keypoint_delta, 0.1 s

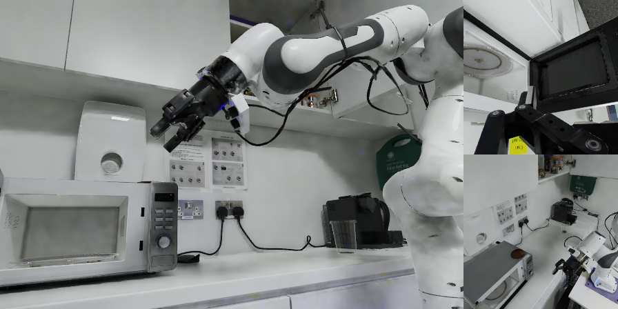R -137 -167 522, -71 70 4, -6 -1 -100, 88. Camera 119, 1 -26 97, 100 4 0

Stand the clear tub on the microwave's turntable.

R517502508494490504491492504
